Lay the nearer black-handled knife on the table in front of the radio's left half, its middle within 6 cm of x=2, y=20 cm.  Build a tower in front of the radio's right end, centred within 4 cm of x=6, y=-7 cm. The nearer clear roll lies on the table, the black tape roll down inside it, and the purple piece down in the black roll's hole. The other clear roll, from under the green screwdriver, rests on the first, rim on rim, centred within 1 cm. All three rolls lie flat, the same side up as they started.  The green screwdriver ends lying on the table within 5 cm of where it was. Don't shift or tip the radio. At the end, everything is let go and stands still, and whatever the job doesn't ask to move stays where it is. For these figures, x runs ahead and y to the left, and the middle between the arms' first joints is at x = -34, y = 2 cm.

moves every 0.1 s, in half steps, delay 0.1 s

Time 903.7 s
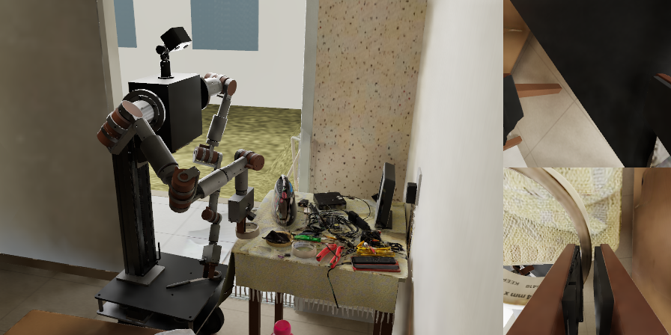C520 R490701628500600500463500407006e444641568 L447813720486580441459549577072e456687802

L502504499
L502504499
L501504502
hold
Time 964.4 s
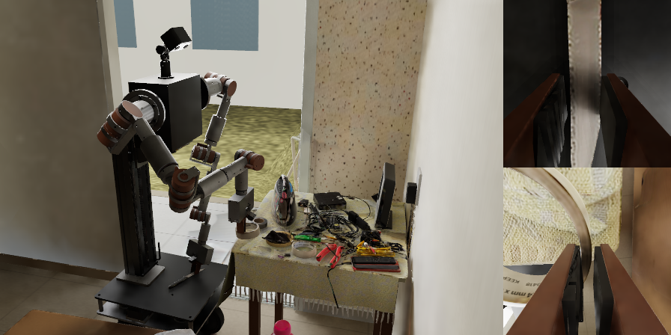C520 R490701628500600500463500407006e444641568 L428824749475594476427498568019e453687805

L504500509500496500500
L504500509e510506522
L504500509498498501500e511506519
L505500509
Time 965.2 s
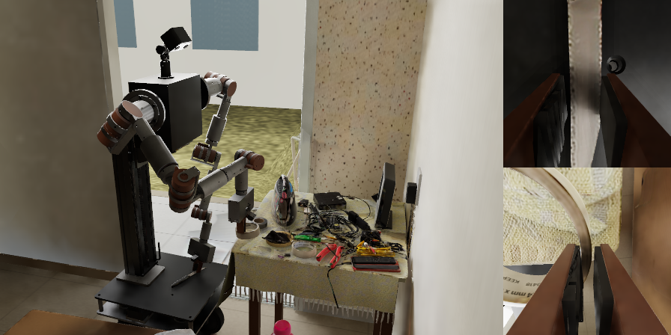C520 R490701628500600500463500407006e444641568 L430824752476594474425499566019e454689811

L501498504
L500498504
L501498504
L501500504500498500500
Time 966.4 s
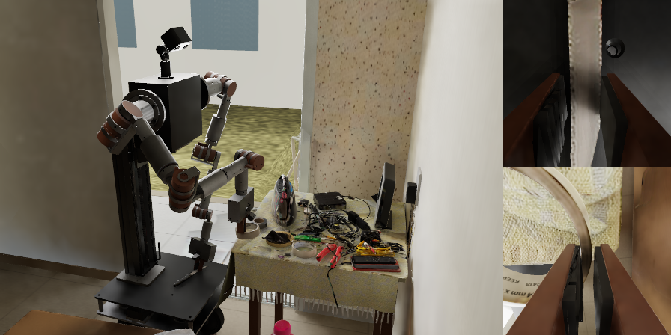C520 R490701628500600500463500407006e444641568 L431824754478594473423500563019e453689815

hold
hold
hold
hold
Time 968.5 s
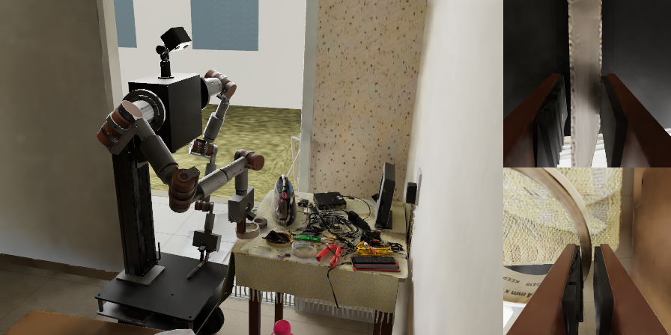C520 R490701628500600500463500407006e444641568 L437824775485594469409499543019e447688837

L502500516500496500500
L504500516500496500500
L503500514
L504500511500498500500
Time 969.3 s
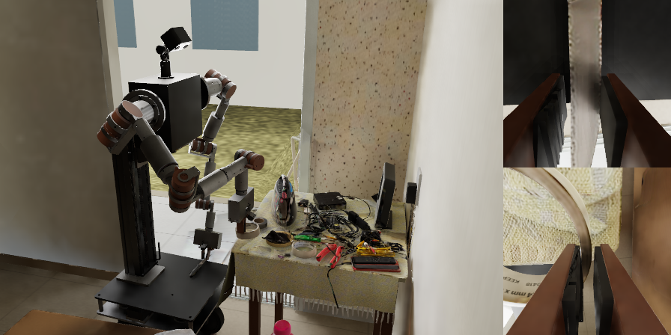C520 R490701628500600500463500407006e444641568 L439824781486594468408499538019e446687841

L503500507500498500500
L500500506
L500500506
L501500504500498500500
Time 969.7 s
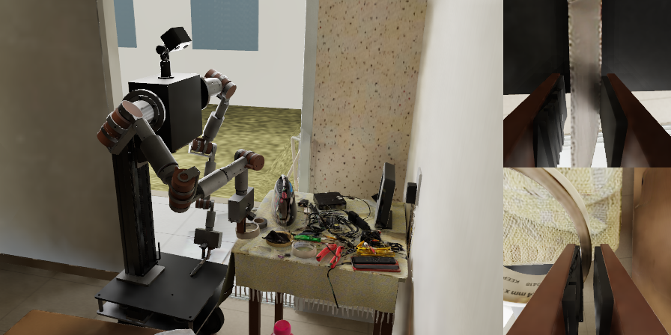C520 R490701628500600500463500407006e444641568 L439824782486594468407499538019e446686842

L501500504
L501500504
L500500506500498500500
L500500506
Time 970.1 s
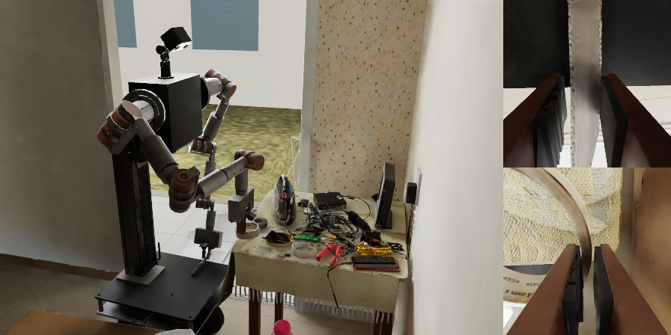C520 R490701628500600500463500407006e444641568 L439824783487594468407499537019e446686843

L501500504
L501500504
L501500504500498500500
L501500504
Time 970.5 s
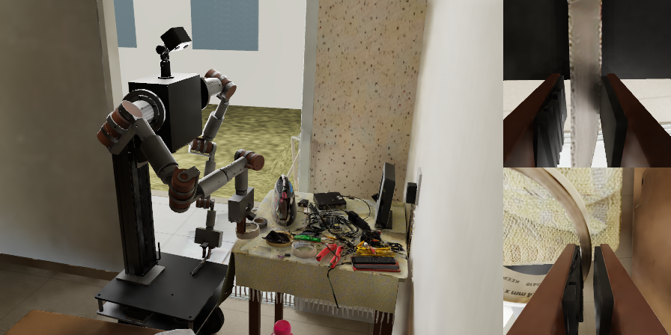C520 R490701628500600500463500407006e444641568 L440824784487594468407499536019e445686844

L501500504
L501500504
hold
hold
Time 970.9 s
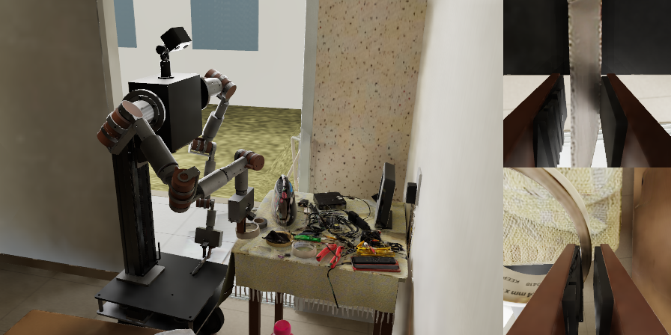C520 R490701628500600500463500407006e444641568 L440824785487594468407499536019e445686844

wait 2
L500502500
L500504500
L500504500
hold
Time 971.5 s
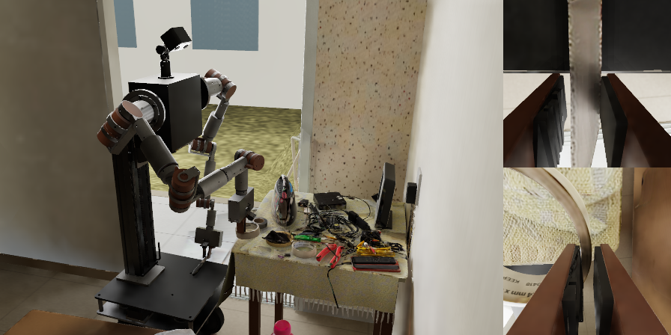C520 R490701628500600500463500407006e444641568 L440824786487594468406499535019e445686844

hold
hold
hold
L500500500500498500526
L500500500500498500526
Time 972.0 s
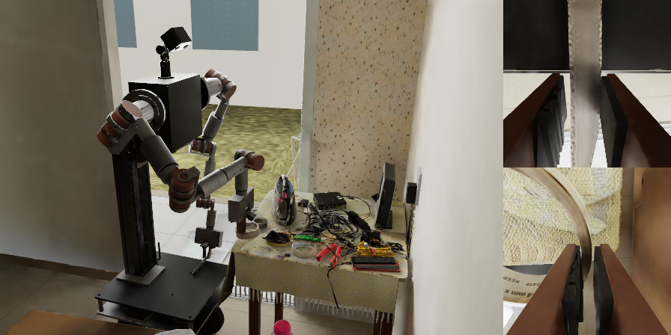C520 R490701628500600500463500407006e444641568 L440825786487594468406499535019e445686844

L500500500500500500509
hold
hold
hold
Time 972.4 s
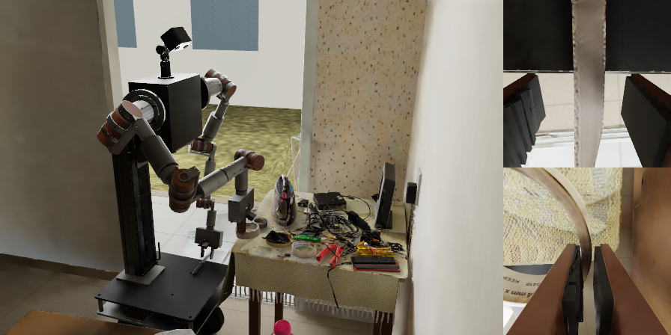C520 R490701628500600500463500407006e444641568 L440825785488594468406500535045e445686844

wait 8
L499482496
L497464493
L491474486504500499500
L489488481507500497500
L488490474507500497500
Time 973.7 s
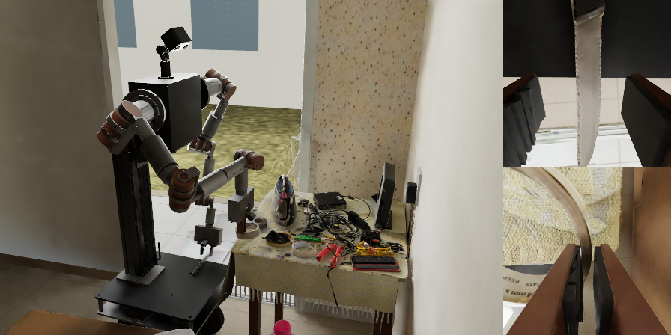C520 R490701628500600500463500407006e444641568 L439820783488595470406500535045e443685847

L489488472506500498500
L492490478506500498500
L492494479506500498500
L489496476507498497500
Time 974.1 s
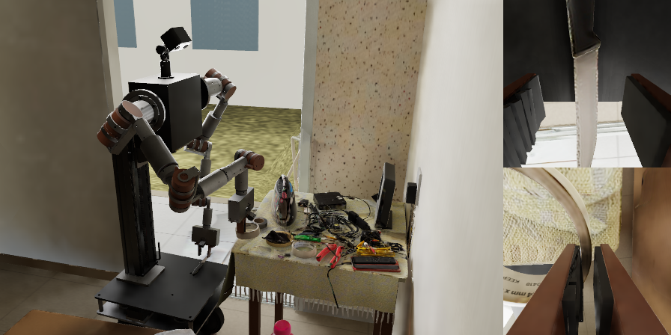C520 R490701628500600500463500407006e444641568 L437818778490596475407500535045e438685843

L488498474507498497500
L488496474506500498500
L492496479506500498500
L493498481506500498500e508506482
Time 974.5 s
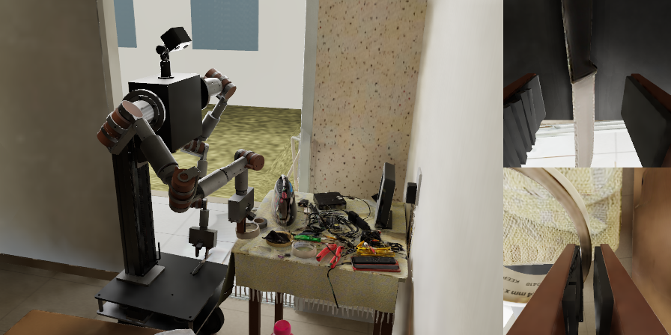C520 R490701628500600500463500407006e444641568 L435817773492598480406500535045e435685836

L494498485e515506488
L496498482504502499500
L495498487
L494498485502500499500
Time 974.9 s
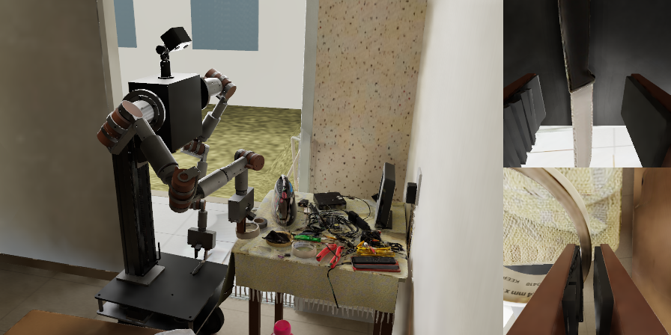C520 R490701628500600500463500407006e444641568 L434817771493599485406499535045e436685833

L496498489504498499500
L496498489e519506493
L496498489502500499500e526508496
L499500492503504497500
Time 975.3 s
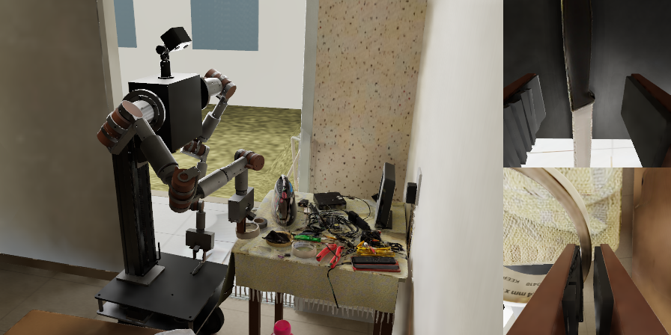C520 R490701628500600500463500407006e444641568 L432816767494599485406499533045e436686830

L497500493
L497498493502500499500
L498498494
L497500493e520506497
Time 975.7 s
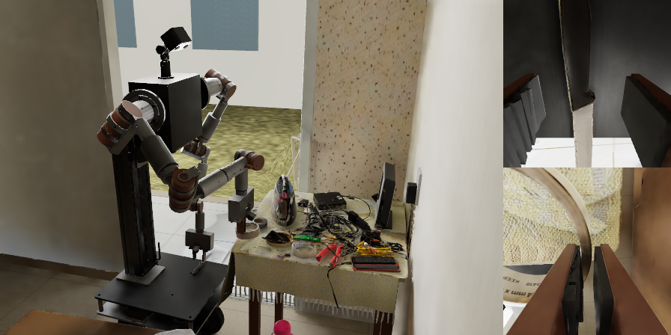C520 R490701628500600500463500407006e444641568 L432816767495599488406500535045e437686828

L499500496502498499500e525508497
L500498494
L499500496
L499500496502500499500
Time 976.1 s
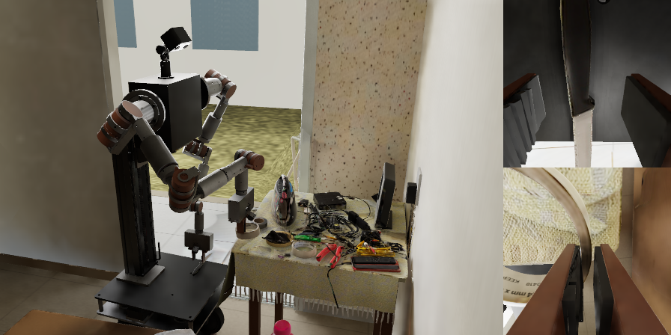C520 R490701628500600500463500407006e444641568 L432816766496599489406500534045e440687828

L499500496
L498500494e512504493
L500500496502500499500e514504493
L500498494
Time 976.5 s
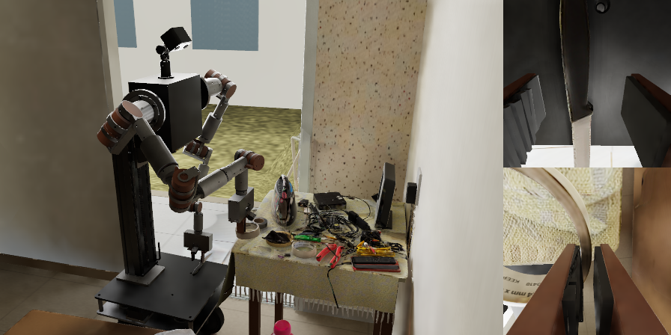C520 R490701628500600500463500407006e444641568 L431816764496599490406500534045e441687826

L498498494
L499500496502500499500
hold
hold
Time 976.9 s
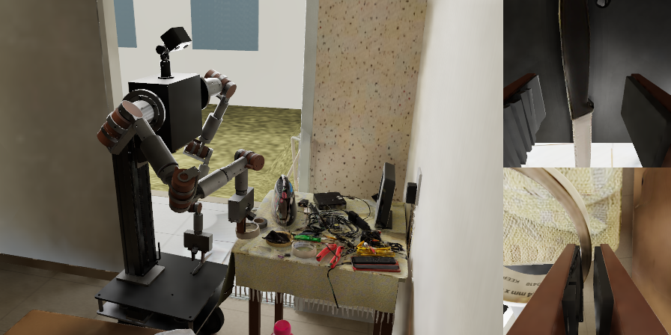C520 R490701628500600500463500407006e444641568 L431816765496600491406500534045e441688825

hold
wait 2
L501506497
L501512497
L504512499
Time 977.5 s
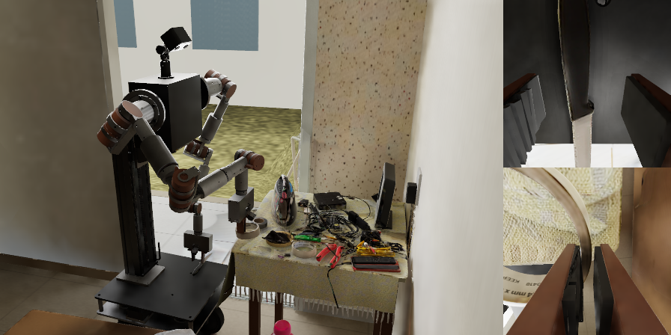C520 R490701628500600500463500407006e444641568 L431817764497600492406500535045e442688824

L504512499
L504508499
L502506499500498500500
L502508499
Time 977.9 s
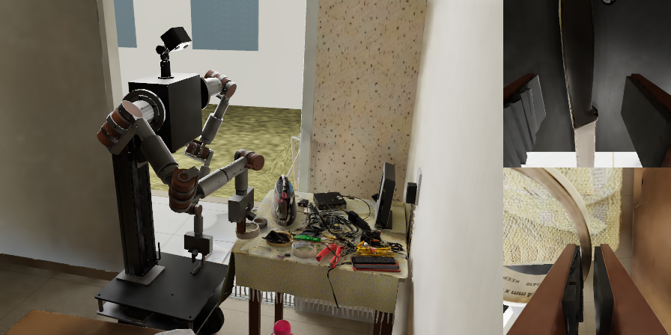C520 R490701628500600500463500407006e444641568 L432819764497600492406500534045e443688821

L502508499
L502508499
L502508499
L502506499
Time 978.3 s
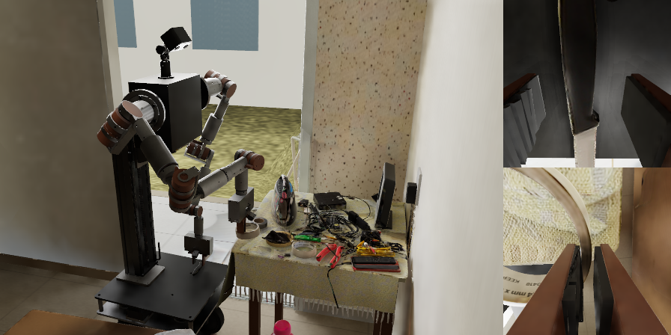C520 R490701628500600500463500407006e444641568 L432821764497600492406500534045e444688819

L502504499
hold
L502502499
L500504500
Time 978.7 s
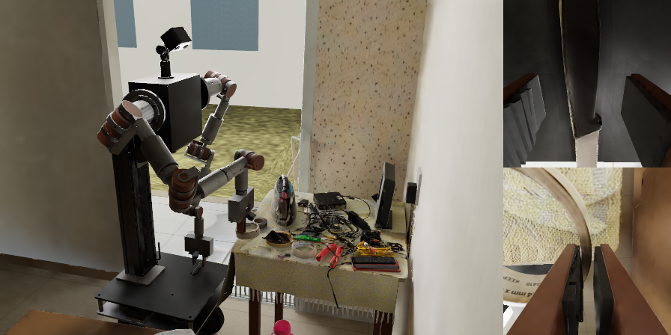C520 R490701628500600500463500407006e444641568 L432822764497600492406500534045e445688818

L500506500
L500506500e514502491
L500504500
hold
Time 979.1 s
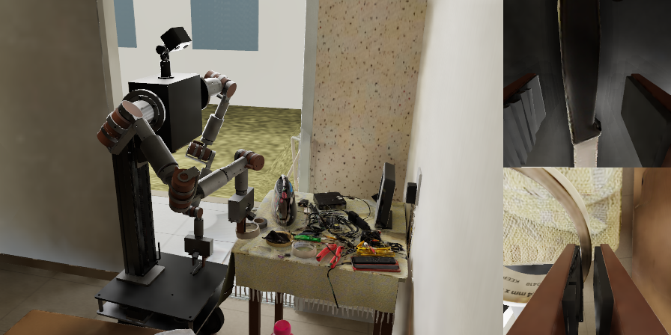C520 R490701628500600500463500407006e444641568 L432822763497600492406500533045e446688816

L502502499
L502504499
L500506500
L500506500
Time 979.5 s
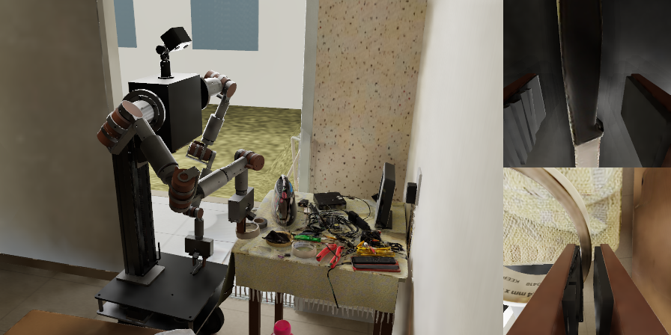C520 R490701628500600500463500407006e444641568 L432823764497600492406500534045e447688815

hold
hold
hold
hold
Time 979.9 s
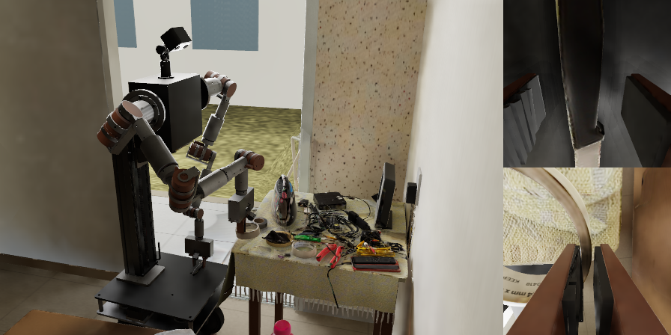C520 R490701628500600500463500407006e444641568 L432824764497600492406500534045e447688814

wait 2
L500502500
L500504500
hold
L500502500
L500504500
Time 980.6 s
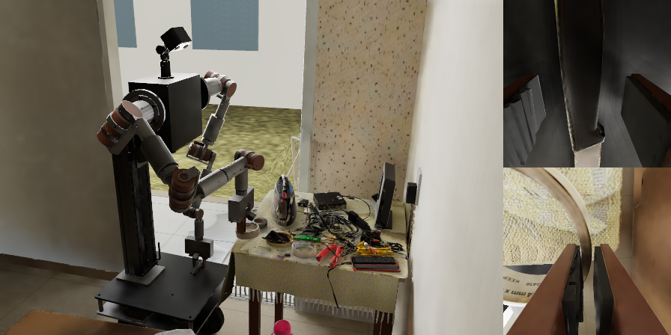C520 R490701628500600500463500407006e444641568 L432824764497600492406500534045e447688813

hold
L500502500
L500504500
hold
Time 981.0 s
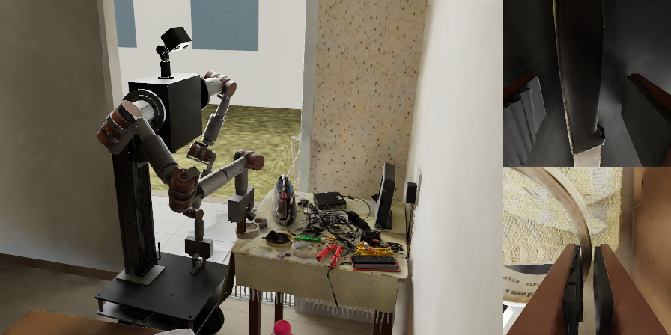C520 R490701628500600500463500407006e444641568 L432825764497600492406500533045e448688812

L500500500
L500500500
hold
hold
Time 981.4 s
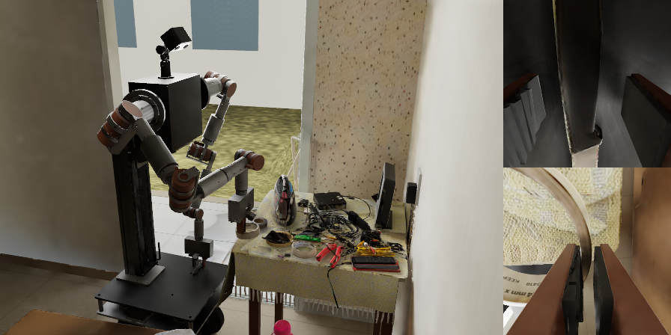C520 R490701628500600500463500407006e444641568 L432824763497600491406500533045e447688813

hold
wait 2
L500502500
L500504500
hold
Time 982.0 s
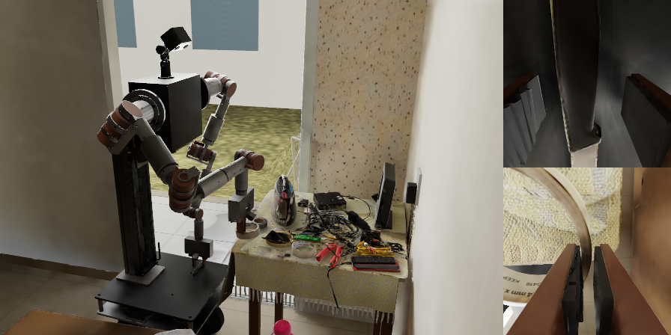C520 R490701628500600500463500407006e444641568 L432825764497600492406500533045e447688813

hold
hold
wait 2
L502500499500498500494
L500500500500498500494
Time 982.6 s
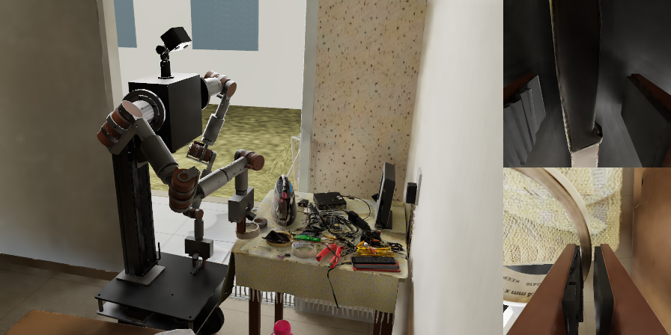C520 R490701628500600500463500407006e444641568 L432825764497600492406500533044e447688813

L500500500500500500488
L500500500500500500488
L501500502500500500488
L501500502500500500488
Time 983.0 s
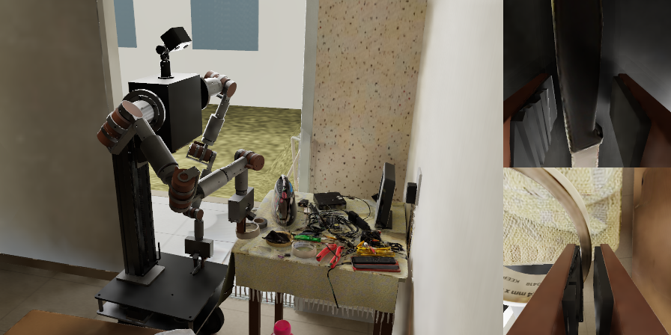C520 R490701628500600500463500407006e444641568 L432825764497600492406500533028e447688813

L500500500500500500488
L500500500500500500488
L500500500500500500488
L500500500500500500494
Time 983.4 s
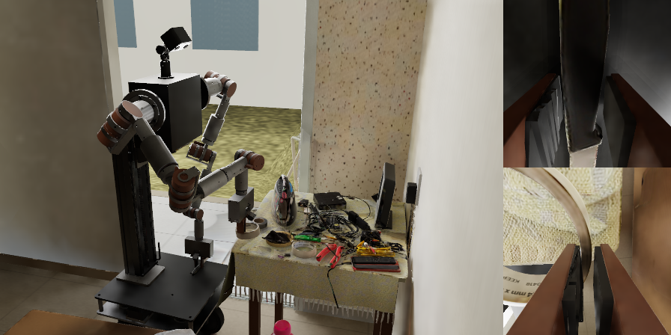C520 R490701628500600500463500407006e444641568 L432825764497600492406500533023e447688813

L500500500500500500494
L500500500500500500494
L500500500500500500504
hold
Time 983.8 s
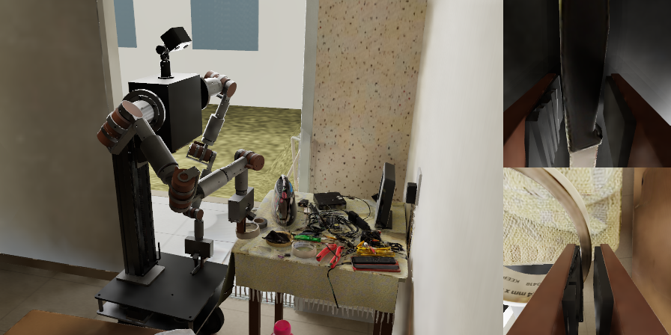C520 R490701628500600500463500407006e444641568 L432825764497600492406500533023e447688813

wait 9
L500496500
L502492499
L500492500
L501492504
L501492502
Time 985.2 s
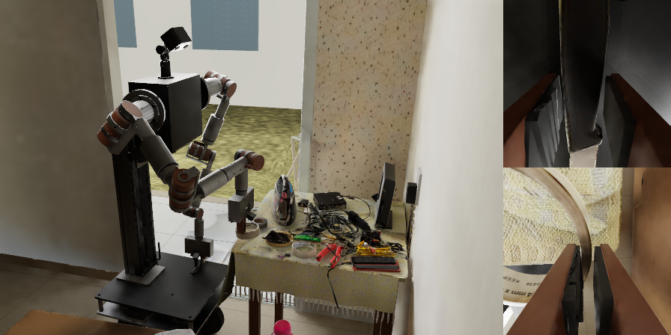C520 R490701628500600500463500407006e444641568 L432823763497600491405500533023e447688815

L501492502
L501492502
L500492500
L500496500
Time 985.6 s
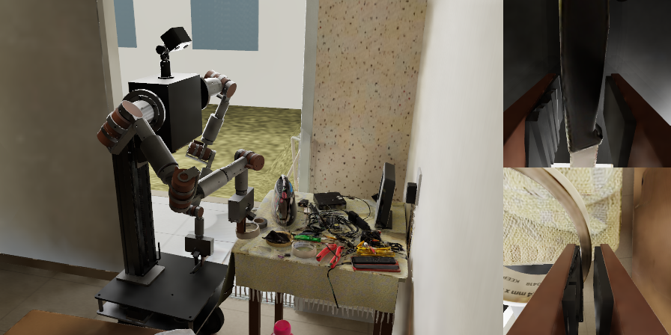C520 R490701628500600500463500407006e444641568 L433822763497600491405500532023e446688818

hold
hold
hold
L519466499
L539434496
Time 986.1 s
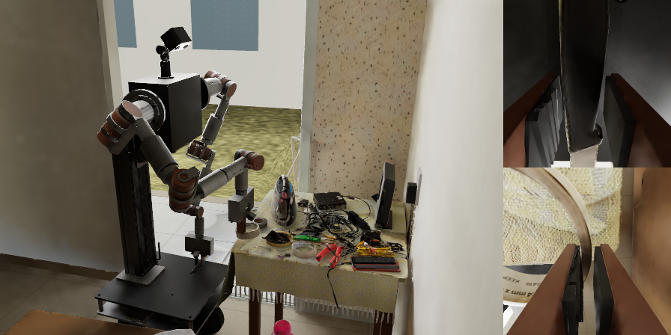C520 R490701628500600500463500407006e444641568 L434820763497600491406500533023e446688820

L542426497
L542426497
L540428493
L542426493e490494531
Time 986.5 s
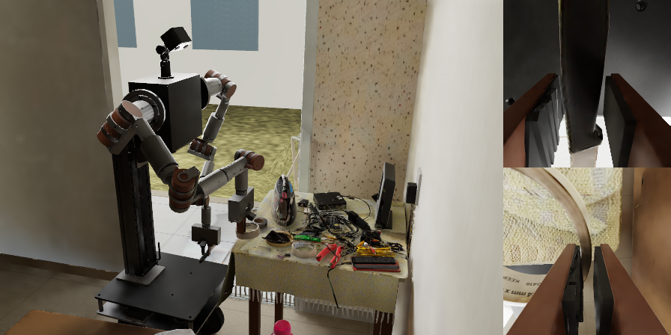C520 R490701628500600500463500407006e444641568 L443804762497600491405500533023e446688833

L543426490e484494525
L541426489499500496500
L542426486498500494500
L540426487498500494500
